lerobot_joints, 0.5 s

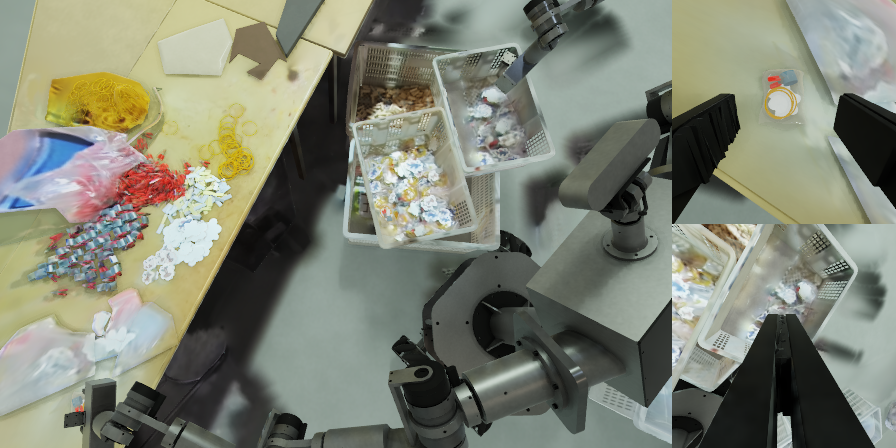R joints 67 32 -26 -107 83 95 73, 356 -418 60, 10 -30 -95, -3 -95 30, 0. L joints 17 20 -97 -48 -30 64 -36, 513 953 83, 43 49 -76, 75 -66 1, 71. Camera 264 393 1024, 15 -16 -98, -72 -70 0
{"right_j1.pos": 66.6, "right_j2.pos": 31.7, "right_j3.pos": -25.8, "right_j4.pos": -107.4, "right_j5.pos": 83.3, "right_j6.pos": 95.0, "right_j7.pos": 73.2, "right_grip.pos": 0, "left_j1.pos": 17.3, "left_j2.pos": 20.0, "left_j3.pos": -97.2, "left_j4.pos": -48.0, "left_j5.pos": -29.6, "left_j6.pos": 64.1, "left_j7.pos": -35.7, "left_grip.pos": 99}

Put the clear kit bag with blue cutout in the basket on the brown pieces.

{"right_j1.pos": 52.5, "right_j2.pos": 36.4, "right_j3.pos": -21.8, "right_j4.pos": -106.9, "right_j5.pos": 80.5, "right_j6.pos": 89.9, "right_j7.pos": 82.2, "right_grip.pos": 0, "left_j1.pos": 17.3, "left_j2.pos": 20.0, "left_j3.pos": -97.2, "left_j4.pos": -48.0, "left_j5.pos": -29.6, "left_j6.pos": 64.1, "left_j7.pos": -35.7, "left_grip.pos": 99}
